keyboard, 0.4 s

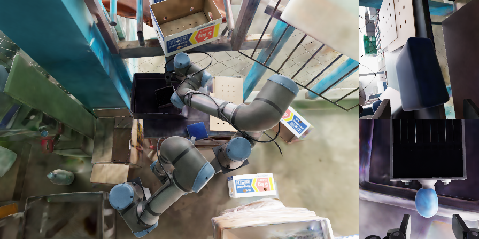R 16 1311 603, 0 100 0, -20 0 98, 55. L 75 1388 301, 22 47 85, -12 88 -46, 87. Camera 2031, 0 95 30, 100 0 0

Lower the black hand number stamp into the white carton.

R> a5 f37 w1
